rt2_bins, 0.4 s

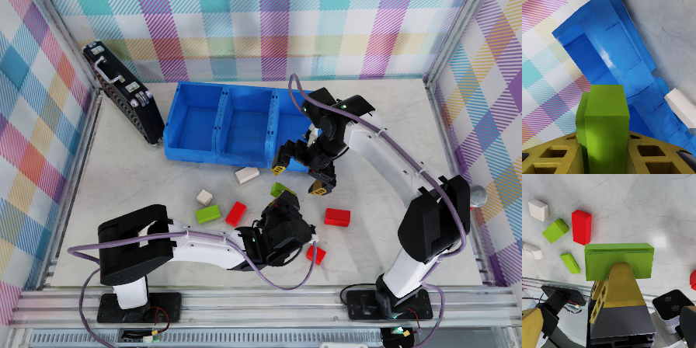R 252 -79 191, -14 48 -87, -29 -86 -42, 92. L 243 -54 127, 93 -18 -32, -16 57 -80, 23. Camera -165 -12 950, 50 1 -87, -1 -100 -2

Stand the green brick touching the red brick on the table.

0 128 128 128 128 128 128 10 128 128 129 128 128 128 255
